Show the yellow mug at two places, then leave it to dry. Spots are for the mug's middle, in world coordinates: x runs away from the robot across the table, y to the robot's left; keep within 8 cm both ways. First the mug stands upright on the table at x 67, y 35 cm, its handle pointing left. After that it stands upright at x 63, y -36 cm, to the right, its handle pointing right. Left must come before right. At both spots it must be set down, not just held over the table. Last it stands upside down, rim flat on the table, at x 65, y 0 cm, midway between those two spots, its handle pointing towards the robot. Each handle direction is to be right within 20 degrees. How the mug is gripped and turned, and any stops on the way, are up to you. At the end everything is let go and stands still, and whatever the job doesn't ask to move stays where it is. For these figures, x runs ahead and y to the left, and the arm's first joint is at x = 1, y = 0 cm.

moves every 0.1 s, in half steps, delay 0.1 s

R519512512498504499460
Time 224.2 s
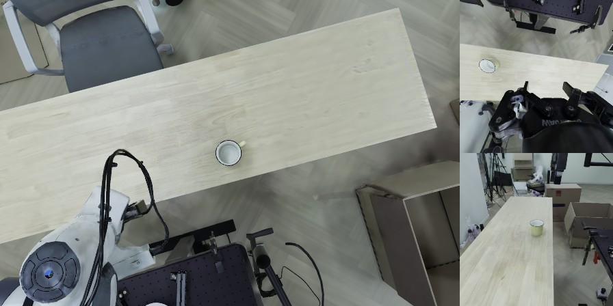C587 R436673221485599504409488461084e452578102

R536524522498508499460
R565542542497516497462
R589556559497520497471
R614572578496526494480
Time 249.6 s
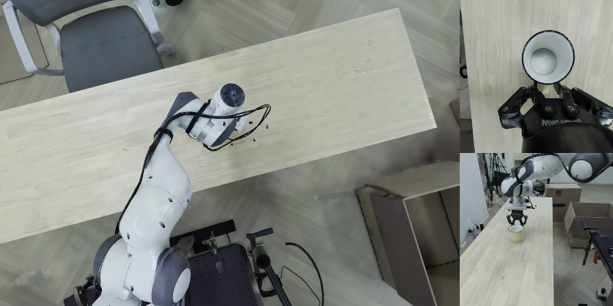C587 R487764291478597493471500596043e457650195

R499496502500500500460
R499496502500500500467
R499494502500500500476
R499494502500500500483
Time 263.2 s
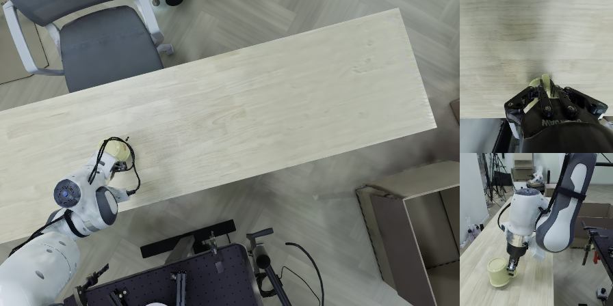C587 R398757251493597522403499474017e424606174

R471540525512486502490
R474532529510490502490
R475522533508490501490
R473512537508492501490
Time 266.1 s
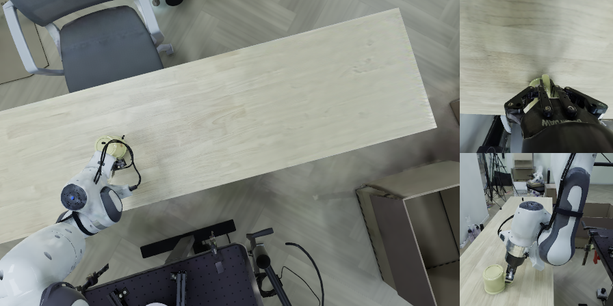C587 R394764254490595528406500467016e421613179

R501500496498500499528
R501500496498500499527
R499494502500500500519
R497474503502500501511
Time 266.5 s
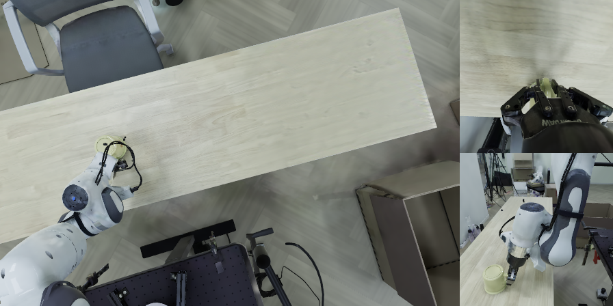C587 R394765252491596527406500467037e421613179

R498458499
R501432492
R505412482
R509390471
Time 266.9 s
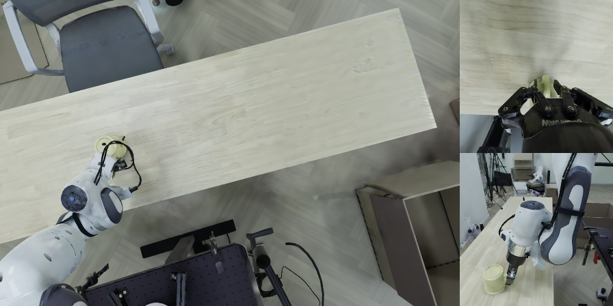C587 R394764253490596528406500467044e421612179

R514376463
R516374457
R517378455
R512396457
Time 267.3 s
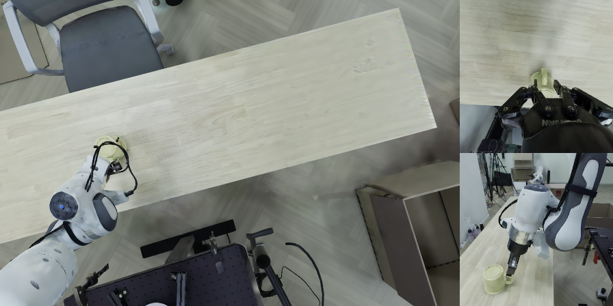C587 R395749251490595529406501466044e424601170

R511412461
R508438469
R504460478
R502476484
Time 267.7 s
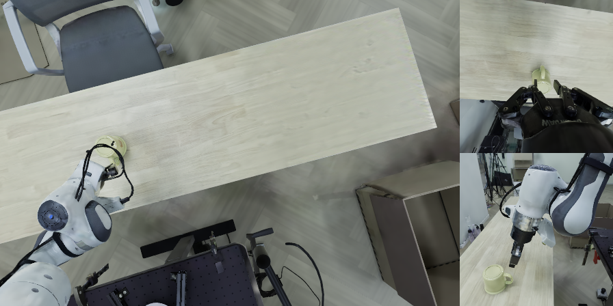C587 R397738247490595529406501466044e428593162

R500484489
R499488491
R498486493
R500486496
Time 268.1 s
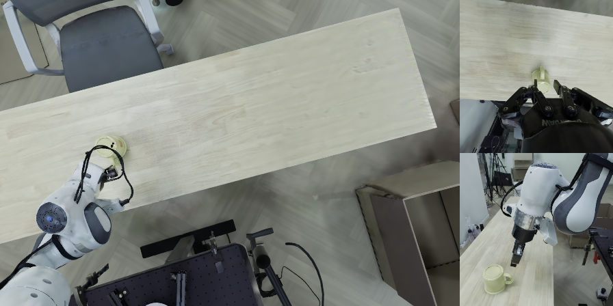C587 R397737246490595528406501466044e429592160

R501488496
R501492498
hold
hold
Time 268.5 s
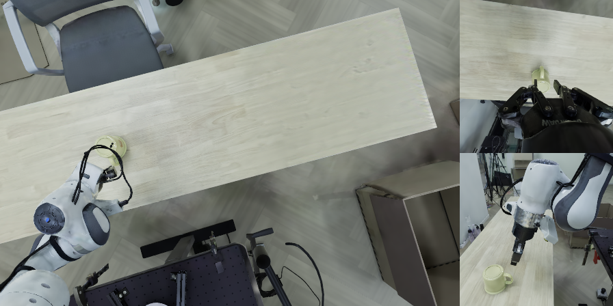C587 R397735245490596528406500467044e430591159

hold
hold
hold
hold
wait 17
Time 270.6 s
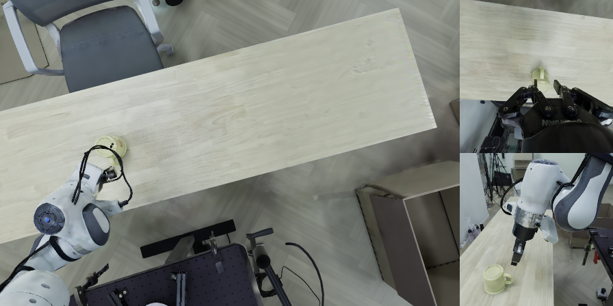C587 R397735245490596528406500467044e430591159

hold
hold
hold
hold
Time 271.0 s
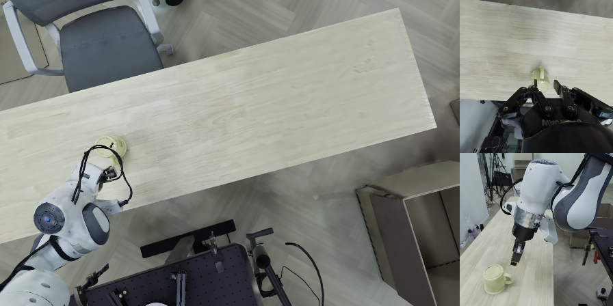C587 R397735245490596528406500467044e430591159

done
